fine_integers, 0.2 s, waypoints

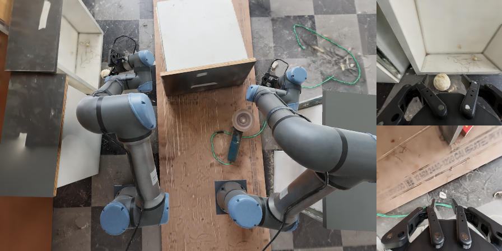R 539 -513 45, 0 0 -100, 90 -44 0, 46. L 706 400 84, 5 87 -49, 100 -6 0, 88. Camera 263 -23 1095, 11 -3 -99, -4 -100 2
53863,-51309,4465,26614,16661,20,4604,70554,39958,8376,-16330,-15404,-9493,8760

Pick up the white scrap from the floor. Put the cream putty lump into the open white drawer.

53856,-51303,1982,26750,16469,-4,4681,70222,41696,4513,-16333,-15391,-9425,8729
